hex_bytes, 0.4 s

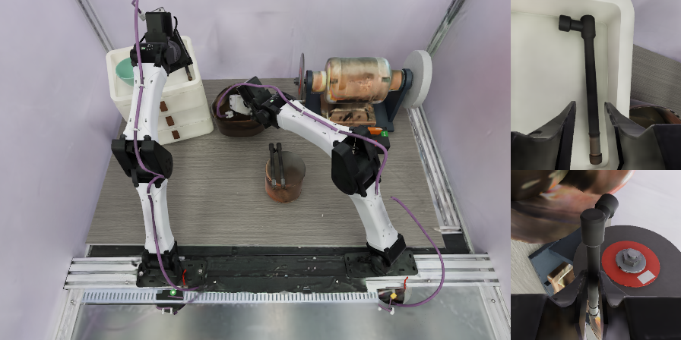R 41 746 674, 5 63 78, 2 -78 63, 11. L -252 632 749, -7 58 81, 94 -24 26, 26. Camera 909, -3 87 49, 100 4 0

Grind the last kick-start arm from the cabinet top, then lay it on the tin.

7FF81B7E28057FD7F8FFF7C180183B80C7C67FAB55
